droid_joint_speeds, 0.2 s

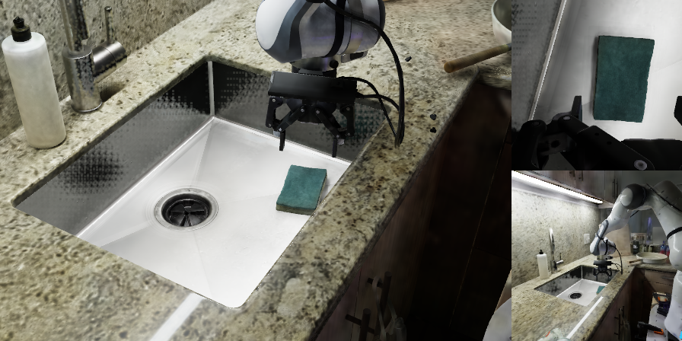R joints -24 32 -6 -116 13 142 32, 500 -280 92, -4 12 -99, 95 31 0, 87. Camera 125 557 779, 39 -68 -62, -87 -50 0

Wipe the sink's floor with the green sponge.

[0.00, 0.00, 0.00, 0.00, 0.01, 0.00, -0.01, 0.00]
